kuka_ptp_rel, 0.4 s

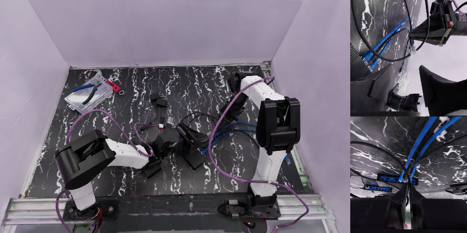R joints 4 116 90 -74 -15 44, 310 -214 72, -19 23 -96, -65 -76 -5, 4. L joints -58 105 44 40 -6 -92, 245 -122 93, 58 -73 -36, 22 -28 93, 48. Camera -117 -14 843, 53 -1 -84, -2 -100 0

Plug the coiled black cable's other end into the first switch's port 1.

R: PTP_REL {A1 2.68, A2 -6.03, A3 0.37, A4 2.35, A5 13.13, A6 3.29}
R: GRIP(0.0)
L: PTP_REL {A1 0.17, A2 -0.10, A3 -0.06, A4 -0.33, A5 0.58, A6 0.12}
